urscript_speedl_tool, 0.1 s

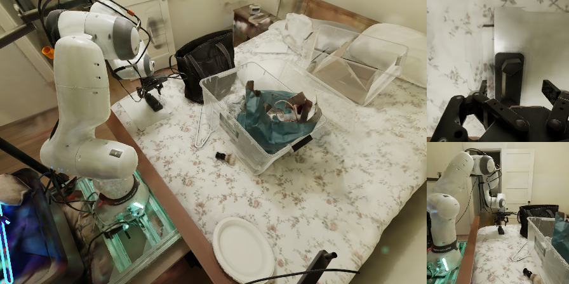R -358 824 885, 0 100 0, -77 0 -64, 88. Camera 901, 0 83 56, 100 0 0

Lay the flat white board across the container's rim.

speedl(in_tool([-0.079, -0.006, 0.040, -0.01, -0.01, 0.06]), a=5)
rq_move(0)
